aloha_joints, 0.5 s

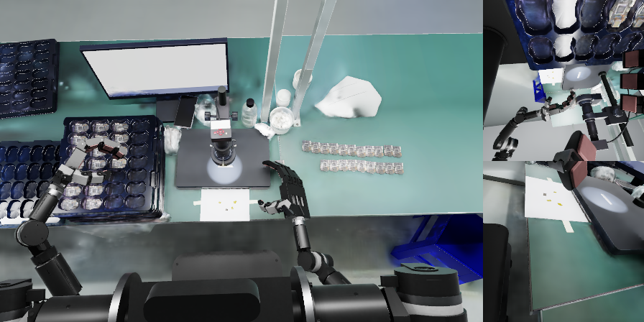R joints 101 -80 -134 -54 71 -37 -2, 415 -169 72, 52 84 15, 60 -24 -76, 117, tips -37 85 166, 68 209 226, 67 236 200, 62 257 170. L joints 80 85 62 106 118 59 -6, 459 359 331, 25 -88 40, -61 18 77, 86, tips -26 -96 161, 0 -184 190, -5 -210 167, -5 -228 136. Camera 60 -48 1466, 34 -2 -94, -4 -100 1
[1.400, 1.487, 1.091, 1.852, 2.067, 1.031, -0.103, 0.71, -0.026, -0.096, 0.161, 0.000, -0.184, 0.190, -0.005, -0.210, 0.167, -0.005, -0.228, 0.136, 1.769, -1.400, -2.347, -0.951, 1.240, -0.643, -0.036, 1.00, -0.037, 0.085, 0.166, 0.068, 0.209, 0.226, 0.067, 0.236, 0.200, 0.062, 0.257, 0.170]

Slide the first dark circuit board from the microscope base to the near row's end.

[1.400, 1.487, 1.091, 1.852, 2.067, 1.031, -0.103, 0.70, -0.025, -0.096, 0.161, 0.000, -0.184, 0.190, -0.005, -0.210, 0.166, -0.005, -0.228, 0.136, 1.767, -1.390, -2.345, -0.958, 1.242, -0.640, -0.034, 1.00, -0.037, 0.085, 0.166, 0.068, 0.209, 0.226, 0.067, 0.236, 0.200, 0.062, 0.257, 0.170]
